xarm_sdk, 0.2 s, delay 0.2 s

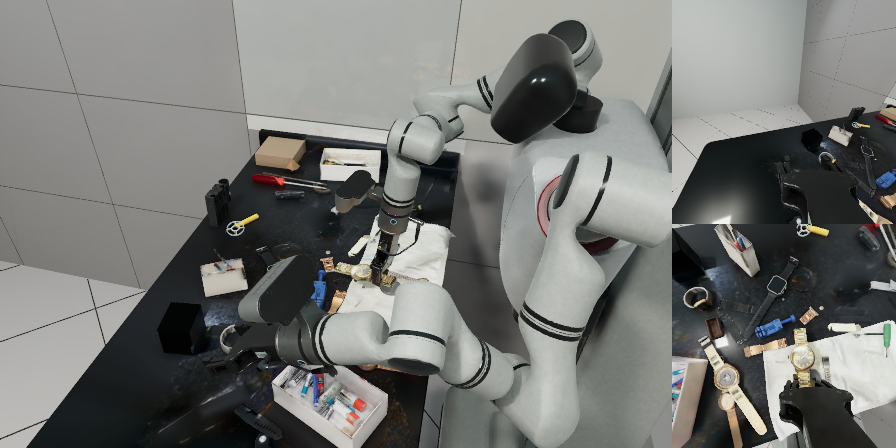R 279 -31 60, 13 -4 -99, -25 -97 0, 25. L 432 332 216, 80 -21 -56, -26 -97 0, 63. Camera 154 758 804, 21 -76 -61, -97 -26 -1
right.set_servo_cartesian([278.6, -30.6, 59.8, 179.8, -7.5, -14.3])
right.set_gripper_position(337)
left.set_servo_cartesian([431.7, 331.8, 215.8, -179.5, -56.1, -15.2])
left.set_gripper_position(850)

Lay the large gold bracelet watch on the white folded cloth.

right.set_servo_cartesian([230.7, -7.0, 55.5, 180.0, -6.2, -12.4])
right.set_gripper_position(0)
